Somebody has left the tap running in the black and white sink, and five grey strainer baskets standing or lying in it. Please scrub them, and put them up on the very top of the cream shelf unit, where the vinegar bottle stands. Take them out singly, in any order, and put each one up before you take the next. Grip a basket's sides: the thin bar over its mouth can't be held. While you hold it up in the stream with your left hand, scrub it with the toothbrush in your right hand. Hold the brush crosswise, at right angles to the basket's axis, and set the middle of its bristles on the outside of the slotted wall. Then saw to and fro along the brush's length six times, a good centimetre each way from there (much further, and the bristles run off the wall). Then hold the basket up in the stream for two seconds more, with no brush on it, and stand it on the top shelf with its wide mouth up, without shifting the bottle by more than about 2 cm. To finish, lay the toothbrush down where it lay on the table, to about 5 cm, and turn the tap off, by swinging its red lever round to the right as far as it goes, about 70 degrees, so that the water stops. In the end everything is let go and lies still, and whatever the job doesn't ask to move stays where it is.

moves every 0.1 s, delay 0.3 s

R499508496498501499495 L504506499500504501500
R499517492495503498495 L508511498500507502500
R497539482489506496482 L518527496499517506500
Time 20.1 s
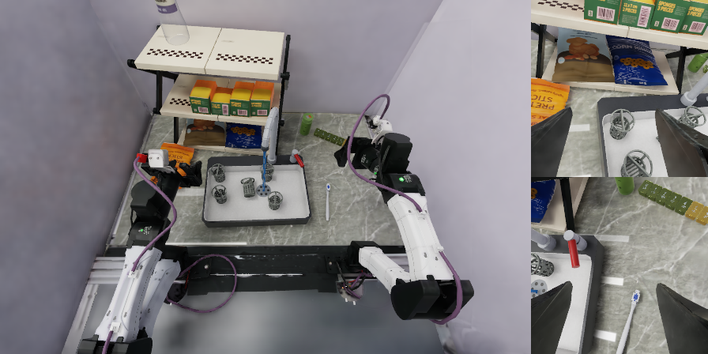C560 R575651365480543588597520513087 L442645351515500599597481486087

R495554473484509493485 L527535493500526509500
R496568466480512492474 L536540491502535511495
R499573463478516490483 L543539489504540512495
R504571465479518490475 L545534489506542512494
R505567467480518490486 L544531488507541512500
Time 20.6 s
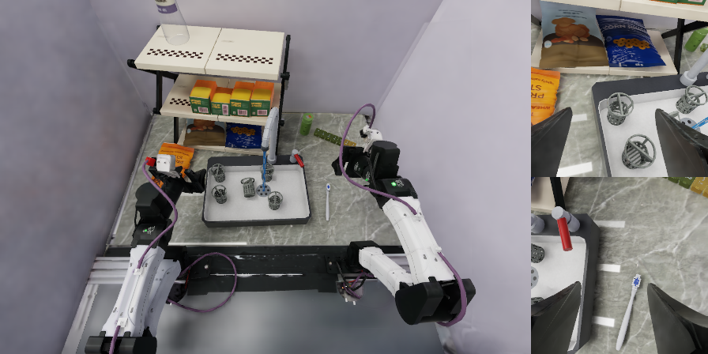C560 R572663359483554583598517509066 L445657351526508596595483476086

R507556474484517491483 L537521489509536511500
R507547478486516492491 L532514490511531509500
R507531485491513494491 L524505492512524507500
R507521490494511495500 L518500494511519505500
R506509495499508497500 L513493495511513504500
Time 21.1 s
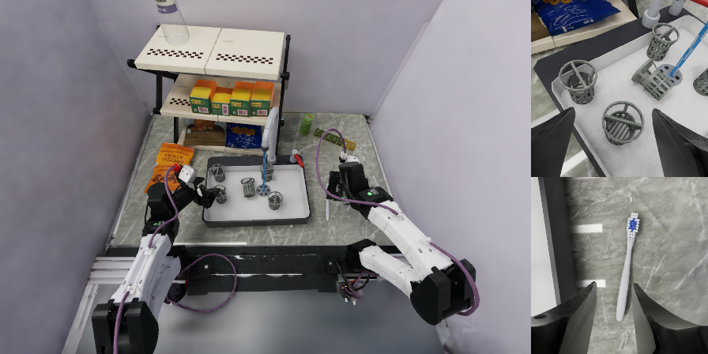C560 R569690346500576565600506494034 L457677348561519577579488440081

R505504497500506497500 L509491496509510502500
R505502498500504498500 L507491497508507501500
R505501499500504498500 L507492497506506501500
R505501499500503498500 L505494497505505501500
R505501499500503498500 L505495497504505501500
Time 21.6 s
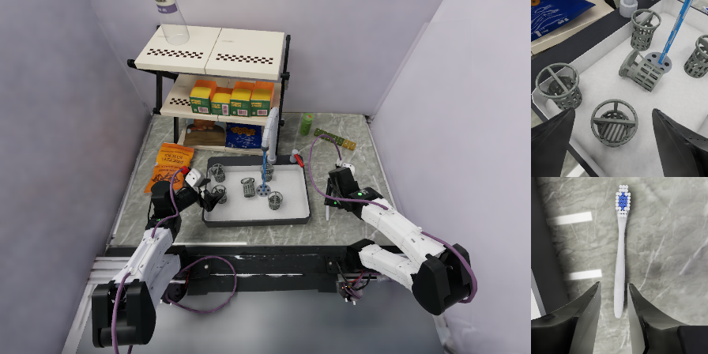C560 R570697343507580560599501486028 L461680347571518568570495428081

R504501499 L505495498504504501500
R503501499 L503496499503503500500
R502501498 L502497499
R501501499 L501498500
hold
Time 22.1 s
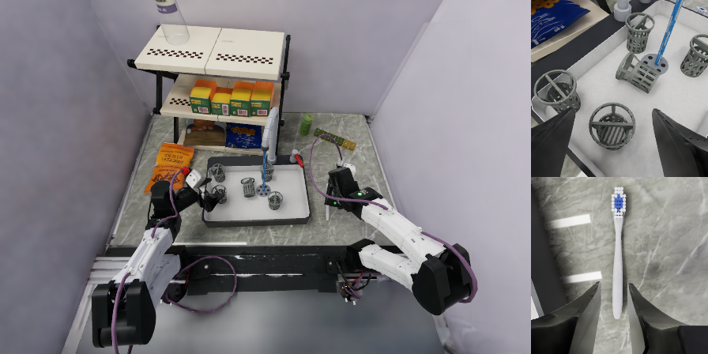C560 R571697343510579560599500483028 L462679346574516566567498426081

hold
hold
R499506498 L500506502
R498511496 L502510504
R498519494500501500500 L504517506
R496522497 L505521509
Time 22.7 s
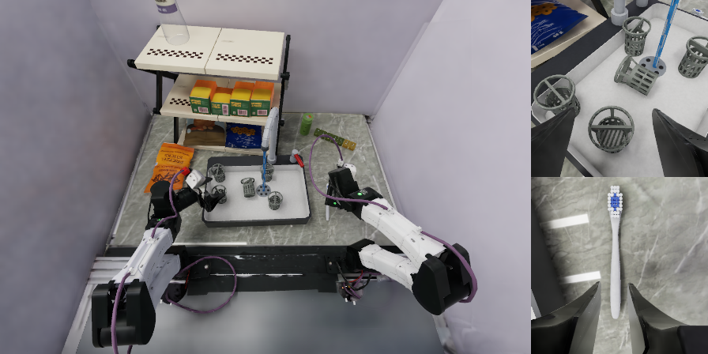C560 R571697342511580559598500483028 L463678346575515565566499424081

R496520503504502502500 L503521511
R496517507505502502500 L501518512502496500500
R495510511506502503500 L499511511505496500500
R494506512506501503500 L499507510506496500500
R494503512506501503500 L497505509505496500500
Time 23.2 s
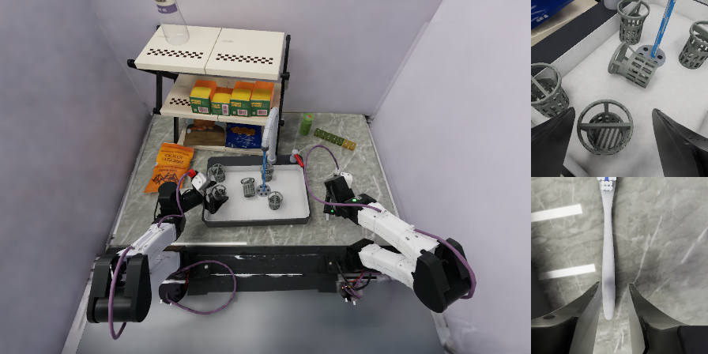C560 R572706337513582555598496483028 L465687347577518562563495423081

R495502510505501503500 L497504507505496500500
R496502509505500502500 L497501506504496500500
R496502508504500502500 L497501505503497499500
R497503508504500502500 L498498505502497499500
R497503508504500502500 L498498505501497499500
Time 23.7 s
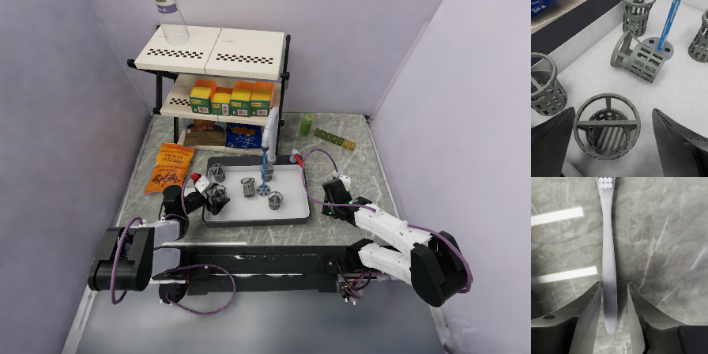C560 R571711338513582556598497482028 L465693348576517563564497423081

R497502507503500502500 L498498503501497499500
R498502505 L498499503500497499500
R499502503 L498500502499497499500
R499502501 L498501502498497500500
L498501501
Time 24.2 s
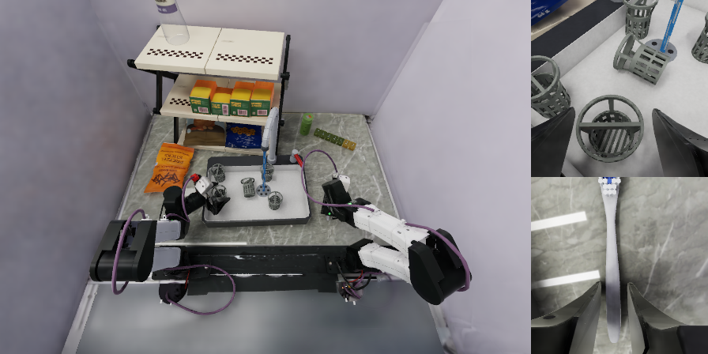C560 R571712340512580558598499481028 L465693349576515563564500423081

hold
hold
L500502499
L500502499
R500502499
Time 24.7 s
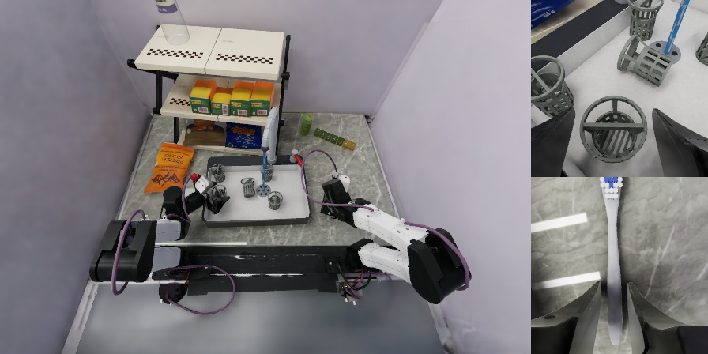C560 R571712340512580559598499481028 L465692350574515566566500425081

R500502499
R499502498
R499502498
R499501498 L500498501
R499502498 L500498501
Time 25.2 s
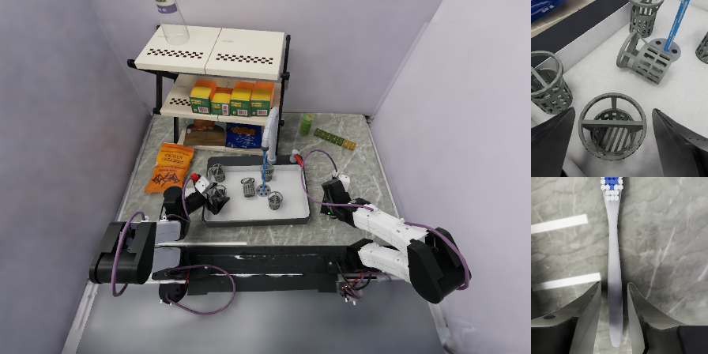C560 R571712341512579560598500481028 L465693349574516566567498425081

R499502498 L500498501
R499502498
R499502498
R499501498
R499502498
R499502498
R499502498
R499502498499499500492 L501499501501501499480
R499502498499499500492 L501498501501501499480
R499502498499499500486 L501498501501501499471
R499502498499499501491 L500498501501501500483
R499502498499499501494 L500498501501500500489
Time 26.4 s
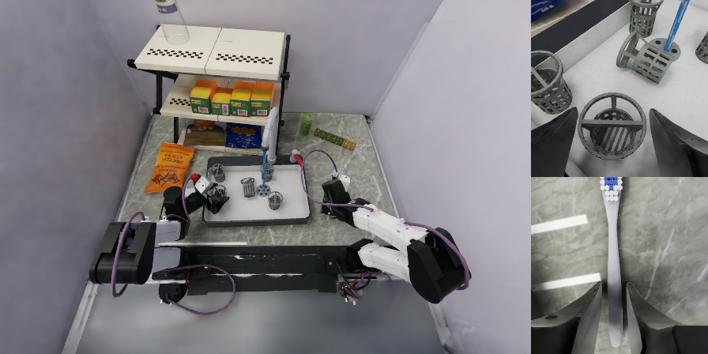C560 R571712341512579560598499481024 L465693349574516565567498425068

R499502497 L500498501501500500490
R498503497 L500498501501500500490
R498503497 L499499501501500500490
R498503497498499501487
R498503497498499501487
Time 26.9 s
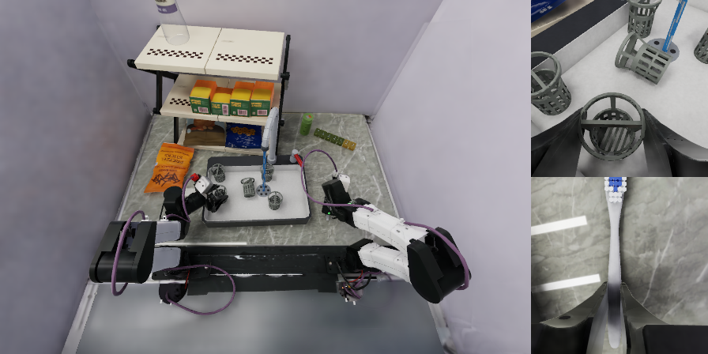C560 R571712341512579560598499481014 L465693349574516565566498425056

R498503497498499501488
R498502497499499501488
R498502497499499501488
R498502497
R499503497
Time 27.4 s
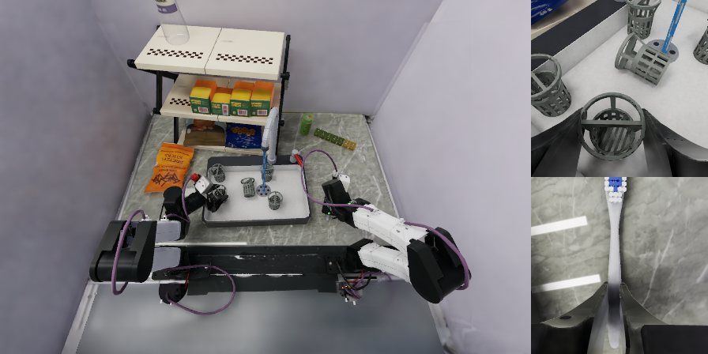C560 R571712341512579561598499481013 L465693349575515565566499425056

R499503497
R499503497
R499502497
R499502497
R499502497
R499503497
R499500497 L500496500
R499496497 L500493500
R499482497 L500482500
R499468497 L500474499
R492443496497499505490 L502465498497500499490
R482422499497498509490 L503464496493500499490
R464422493492497519490 L523472499482499495490
R452435481486495527490 L541479503474498490490
R442453470480493532490 L561492509466497486490
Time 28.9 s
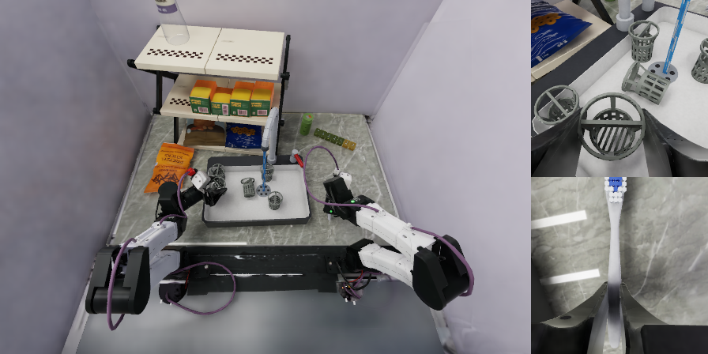C560 R570704340510581558598500482013 L465679351575509566565506425056

R437460466478492535490 L565499516464493484490
R433458468478492538490 L561506522466490486490
R432454471480493540490 L557505525470488487490
R434452474481493541490 L546501525479488489490
R435452475481492542490 L538500523485489490490
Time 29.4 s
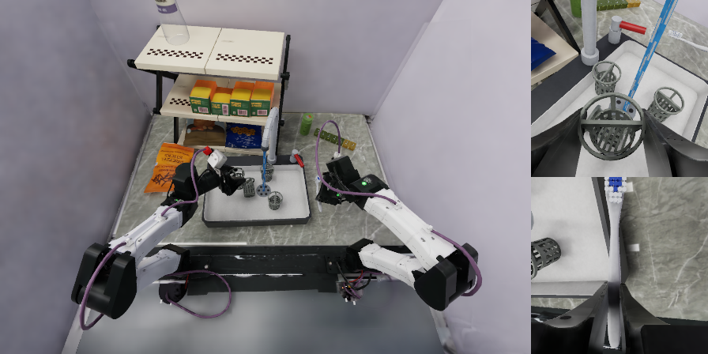C560 R552683337480587546594529485013 L487667353581514557559480422056

R439453477482492543490 L525498518491490492490
R440452481484492544490 L517495514495492493490
R444456483485492545490 L508491510498494495490
R448462483485491544490 L504490508501495496490
R453468491487492540490 L502491505501496498490
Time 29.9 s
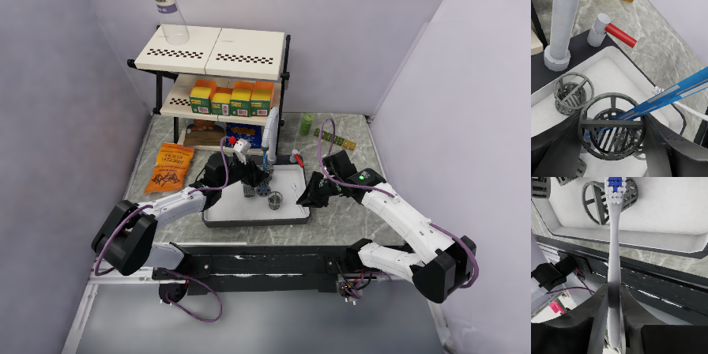C560 R532673328442578522575562477013 L505672359579522558561455434056

R455469500491492536490 L501494504502497498490
R460474512497494527490 L501495503502497499490
R465479520501495521490 L501495503502497499490
R472482522504496515490 L501496502
R478484521506496512490 L501497501
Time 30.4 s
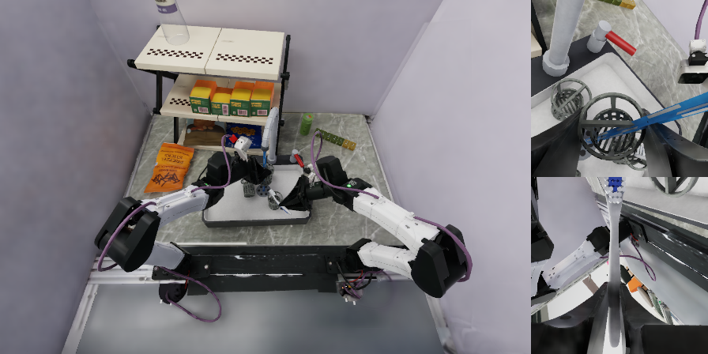C560 R516671325415552506546580463013 L506670361578521560561452437056

R483481515507496510490 L500498501
R486477512508497509490
R489473509508497509490
R491472506508497508490
R492473505507497507490
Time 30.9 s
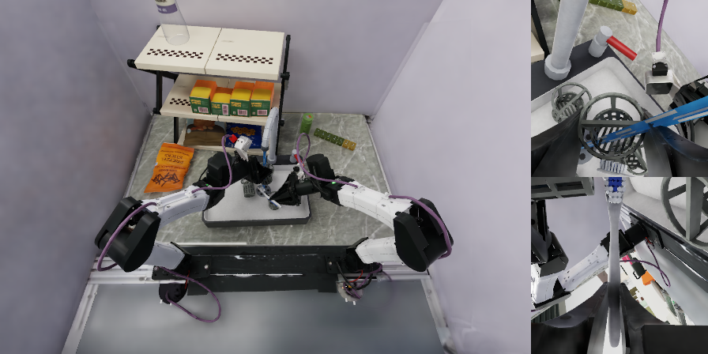C560 R509675331411545503540582459013 L506669362576520562563453438056

R492474504507497507490
R492474504507497507490
R493475503507497507490
R494478503506497506490
R496485500504497504490
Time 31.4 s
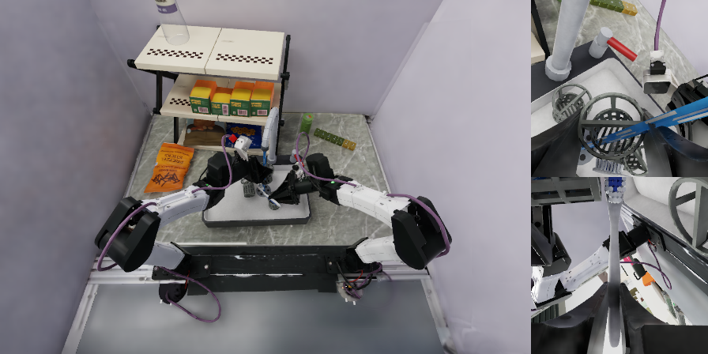C560 R509674332410543504538584461013 L506669362576519562563453438056

R498492499502498502490
R500497498
hold
hold
hold
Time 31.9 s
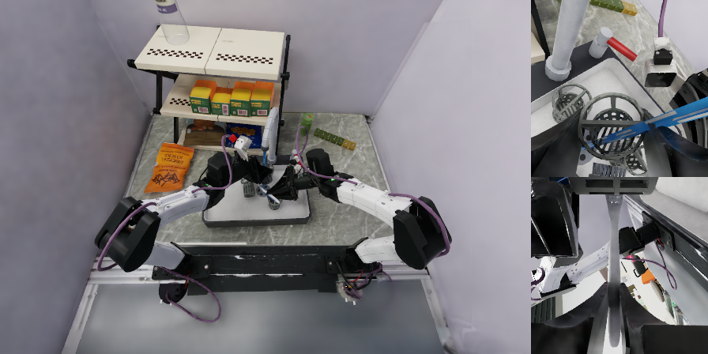C560 R507668333407538503534588466013 L506669362576519562563453438056

R501500501501501499490
R502501502
R503502504501503498490
R504504505501503498490
R504504506501504497490
R504505506501504497490
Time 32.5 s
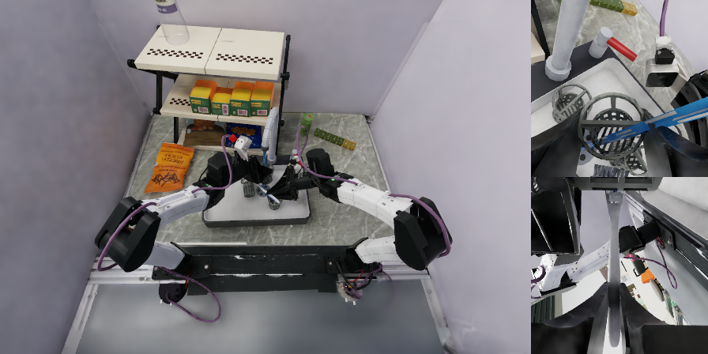C560 R507667333407537503534588467013 L506669362576519562563453438056

R503506505501503497490
R503507505500503497490
R503507504500503497490
R503507504500503497490
R503507503499502497490
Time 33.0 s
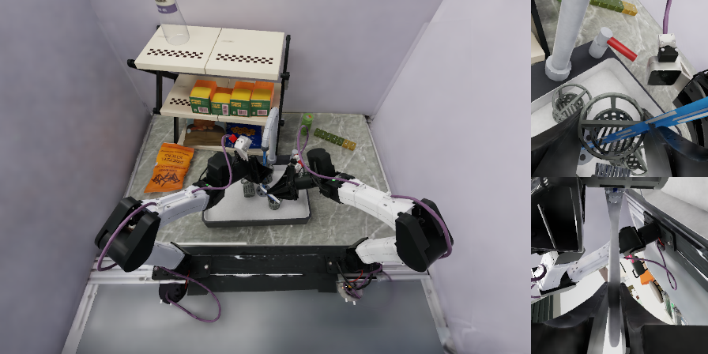C560 R507667333407537504534589468013 L506669362576519562563453438056

R502505502
R502504502
R501502502
R501501502
hold
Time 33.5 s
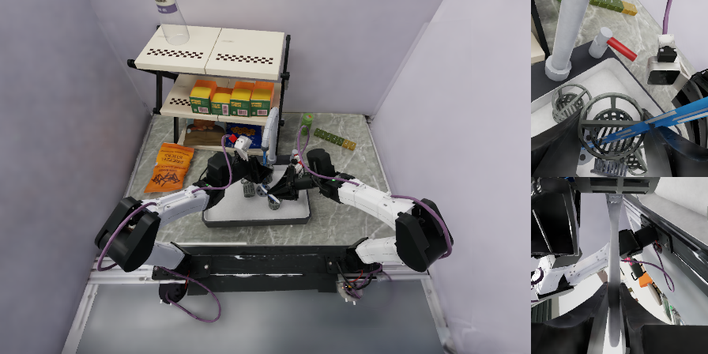C560 R507668333408539505535588468013 L506669362576519562563453438056

hold
R500500501
R501500501
hold
R501500502
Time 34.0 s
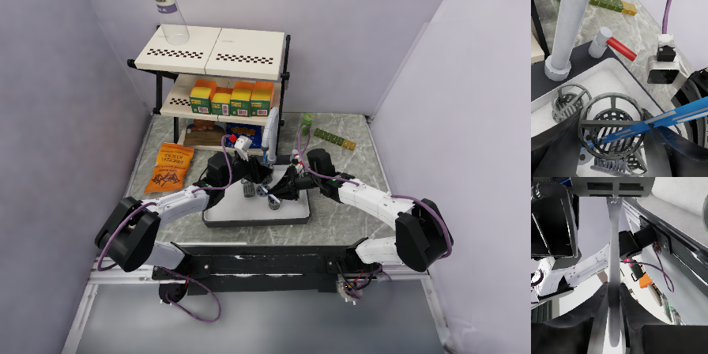C560 R508668334408540506536587467013 L506669362576519562562453438056

hold
hold
hold
hold
R497502506
R493504512498500499490
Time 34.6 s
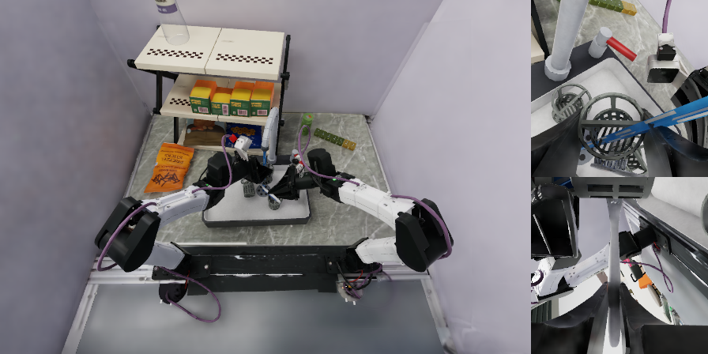C560 R508669334408540506536588467013 L506669362576519562562453438056

R493504511
R496502508
R503498496502501501490
R507494489503501502490
R511492484504501502490
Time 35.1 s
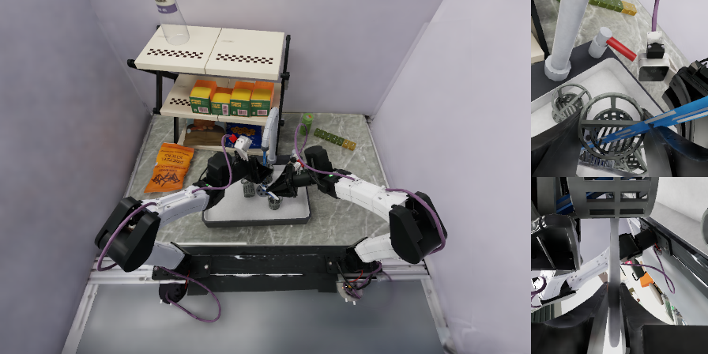C560 R506670337409540505536586465013 L506669362576519562562453438056

R513491480505501503490
R510495485503501502490
R506501490
R500508501498501499490
R496511507497501498490
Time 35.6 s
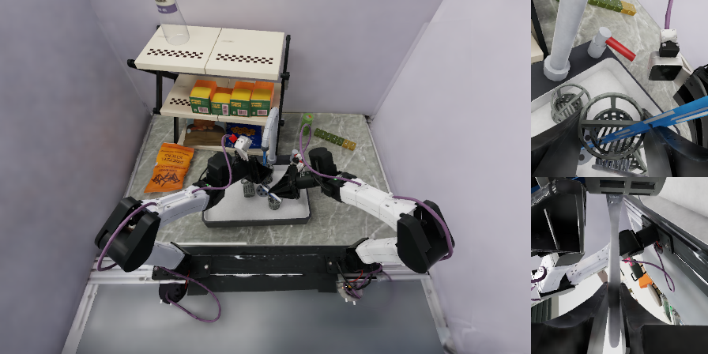C560 R509666333408538507534589469013 L506669361576519562562453438056

R492514512496501497490
R489512517496501498490
R491504513
R495499508
R501494497502501501490
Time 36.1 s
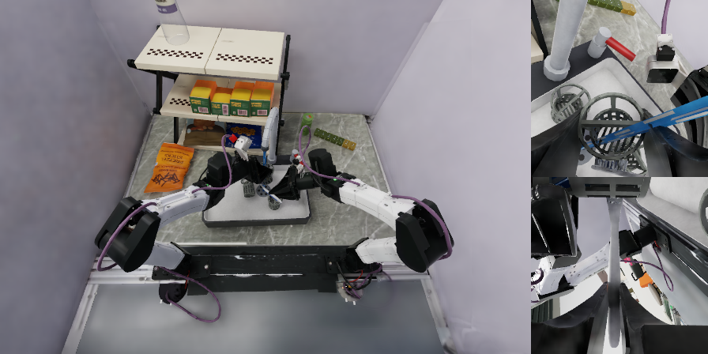C560 R508669335408540505536587466013 L506669361576519562562453438056

R505491491504501502490
R508489486505501503490
R512488481506501503490
R510494484504501502490
R506500490
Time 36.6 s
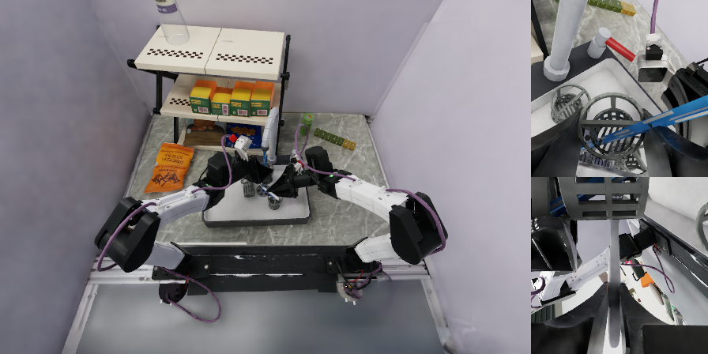C560 R507669336409540505536587466013 L506669361576519562562453437056

R499508501498501499490
R495513508496501498490
R492515513495501497490
R489512517496501498490
R491502513
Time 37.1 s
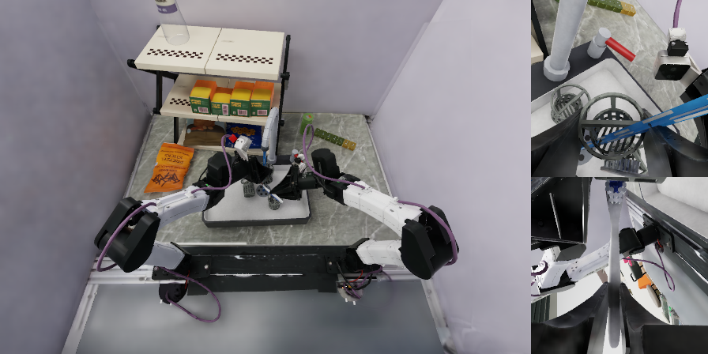C560 R509665333407537507533590470013 L506669361576519562562453437056

R495498508
R501494498503501501490
R505492492504501502490
R508489486505501503490
R512489481506501503490
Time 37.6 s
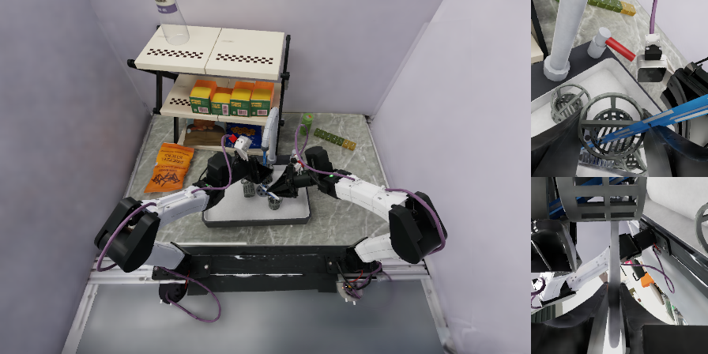C560 R507670337409541505537586464013 L506669361576519562562453438056

R510494484504501502490
R506500491
R499508501498501499490
R495512508496501498490
R492514513496501497490
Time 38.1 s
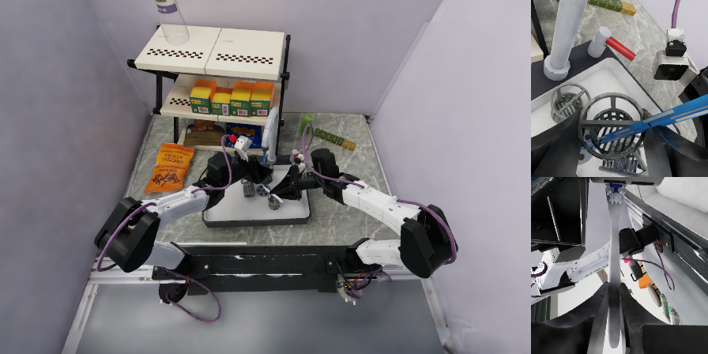C560 R509665333407537507534589470013 L506669361576519562562453438056

R489511518496501498490
R491503513
R495500508
R501496498503501501490
R505492491504501502490
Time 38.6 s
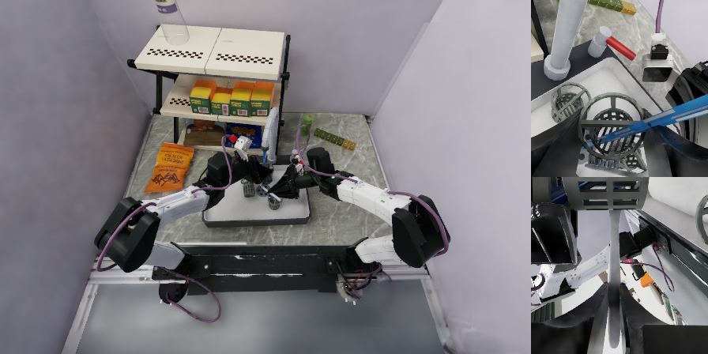C560 R508670336409540505536586465013 L506669361576519562562453438056

R509490486505501503490
R512489481506501503490
R510494485504501502490
R506500491
R500508501498501499490
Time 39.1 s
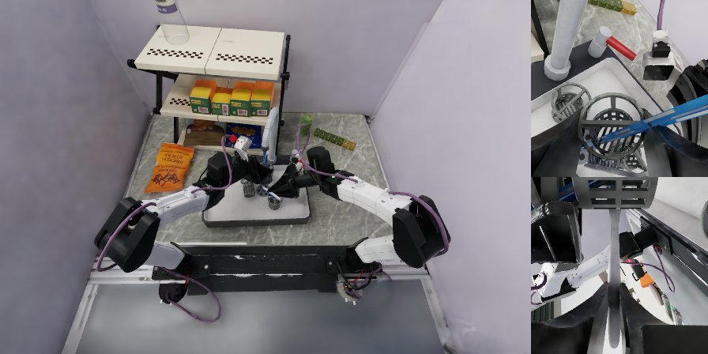C560 R508668335408539506535588467013 L506669361576519562562453438056

R496513507497501498490
R492515512496501497490
R489512517496501497490
R491503514
R494499508
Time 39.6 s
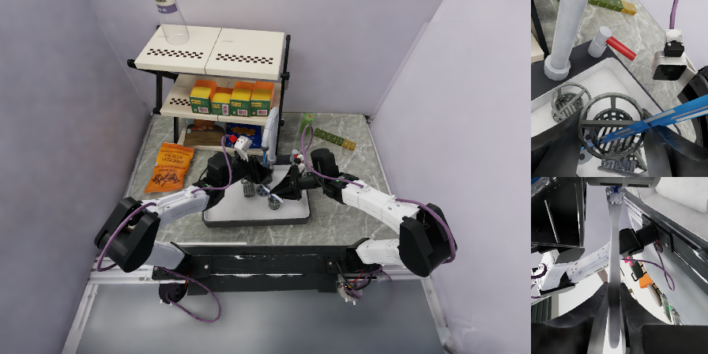C560 R509668334408539506535588468013 L506669361576519562562453438056

R501496497503501501490
R506494491504501502490
R509492485505501502490
R512491480505501503490
R509494485504501502490
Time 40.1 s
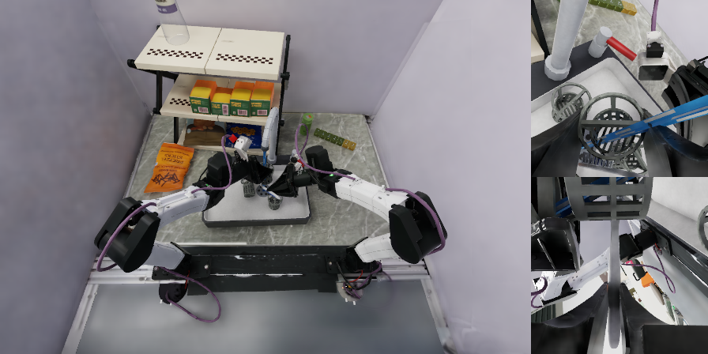C560 R507670337409540505536586465013 L506669361576519562562453438056

R506500490
R499507501499501499490
R495512507497501498490
R492514513496501497490
R489512517496501497490
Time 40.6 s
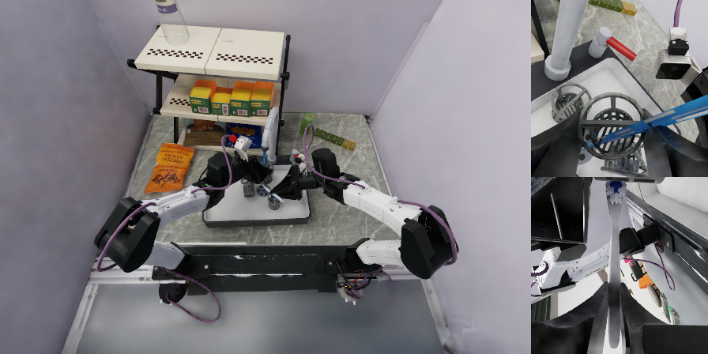C560 R510665333407537507533589470013 L506669361576519562562453438056

R491503514
R495499508
R502497497503501501490
R506494491504501502490
R509492485505501502490
